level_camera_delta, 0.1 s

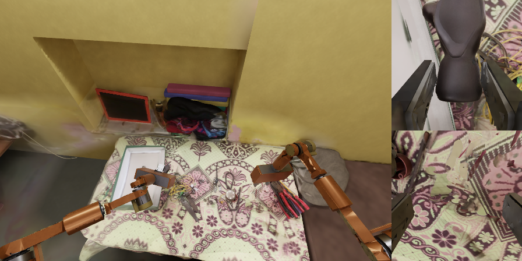R 316 856 353, -13 99 -4, 98 13 17, 54. L -156 854 398, 15 85 51, 96 0 -28, 26. Base. Camera 995, 0 78 62, 100 0 0

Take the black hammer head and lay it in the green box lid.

R553511510500480504499 L460501539500489501474 B500500500
